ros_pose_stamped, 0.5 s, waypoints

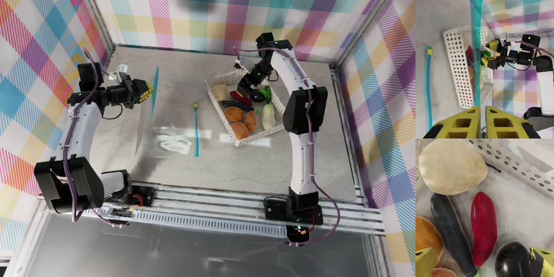R 480 -108 103, 13 36 -93, 87 -48 -6, 81. L 303 233 244, 56 -75 -35, 7 -37 92, 3. Camera -185 3 860, 47 3 -88, 10 -100 2
right_pose: {position: {x: 0.4801, y: -0.1083, z: 0.1033}, orientation: {x: -0.848, y: -0.494, z: -0.149, w: 0.123}}
right_gripper: {position: 0.0814}
left_pose: {position: {x: 0.3031, y: 0.2325, z: 0.2441}, orientation: {x: 0.797, y: 0.193, z: 0.227, w: 0.525}}
left_gripper: {position: 0.0033}

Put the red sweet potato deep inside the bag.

right_pose: {position: {x: 0.4807, y: -0.1089, z: 0.0998}, orientation: {x: -0.848, y: -0.494, z: -0.148, w: 0.125}}
right_gripper: {position: 0.0804}
left_pose: {position: {x: 0.2967, y: 0.2273, z: 0.2479}, orientation: {x: 0.793, y: 0.183, z: 0.219, w: 0.537}}
left_gripper: {position: 0.0000}
